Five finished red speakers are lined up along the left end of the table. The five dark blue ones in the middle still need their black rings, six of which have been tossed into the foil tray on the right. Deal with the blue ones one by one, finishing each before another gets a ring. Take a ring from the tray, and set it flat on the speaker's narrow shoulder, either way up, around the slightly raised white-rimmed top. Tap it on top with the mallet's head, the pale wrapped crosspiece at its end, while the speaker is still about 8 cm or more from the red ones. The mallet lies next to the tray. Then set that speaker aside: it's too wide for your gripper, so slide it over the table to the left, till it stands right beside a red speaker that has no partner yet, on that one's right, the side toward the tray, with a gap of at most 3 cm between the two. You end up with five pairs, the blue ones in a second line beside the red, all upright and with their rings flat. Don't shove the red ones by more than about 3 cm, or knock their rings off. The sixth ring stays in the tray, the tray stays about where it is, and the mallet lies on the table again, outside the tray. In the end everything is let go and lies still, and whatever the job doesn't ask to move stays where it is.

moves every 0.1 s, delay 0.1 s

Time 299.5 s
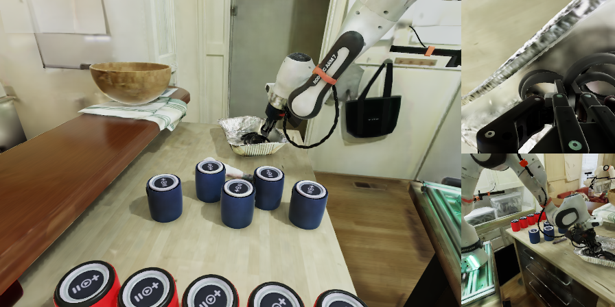C526 R536597482483592535448522417007e607468394

R501499500499500500494
R501499500500500500494
hold
hold
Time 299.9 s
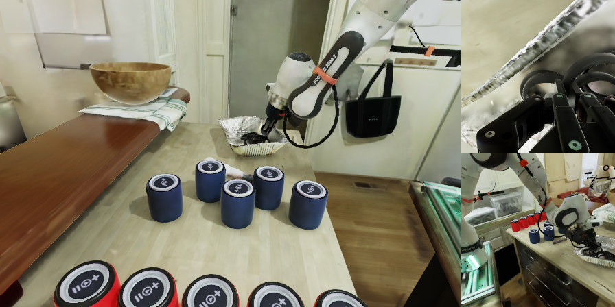C526 R536597482483592535448522418007e608467394

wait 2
R501490497
R502480496
R507465491
R512453486
R517449481
R520450478
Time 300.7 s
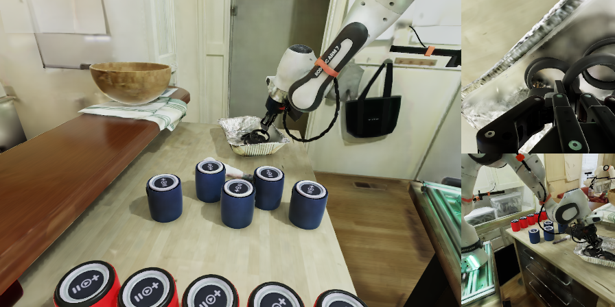C526 R536587482483592536447522418007e611463391

R518466480
R515481483
R512494486
R509500490
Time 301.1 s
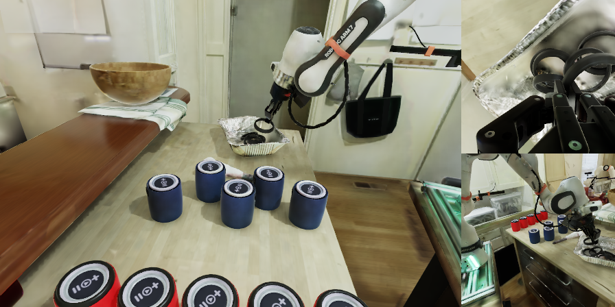C526 R539578479483592536446522419007e615456387

R508502492
R506500495
R503497497
R501496498
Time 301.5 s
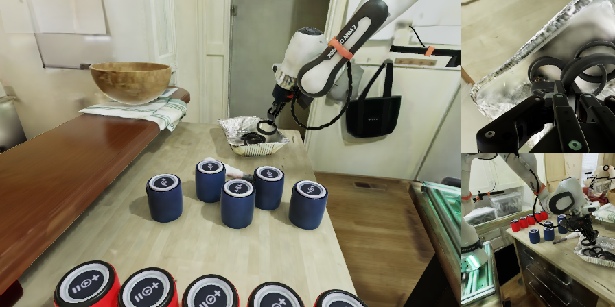C526 R541579477484592535448522418007e616455386

R499497499
R499498500
hold
hold
